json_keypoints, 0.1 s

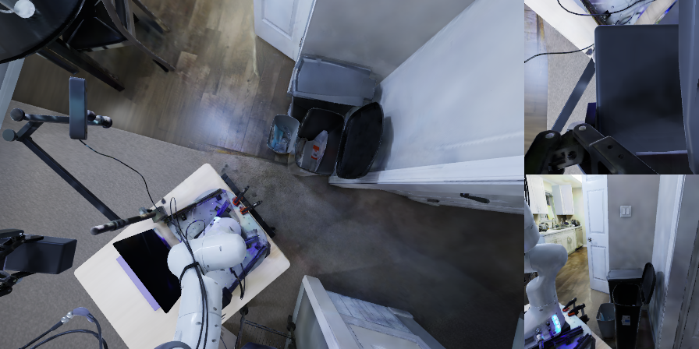R 285 249 573, -10 -8 -99, -66 75 1, 76. Camera 60 -292 1089, 4 -2 -100, -64 -77 -1
{"arm": {"points": [297.6, 257.9, 692.3, 317.3, 212.8, 572.8, 253.7, 285.0, 573.8]}}

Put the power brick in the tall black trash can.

{"arm": {"points": [292.9, 216.5, 687.7, 297.4, 185.9, 568.4, 265.5, 231.9, 568.6]}}
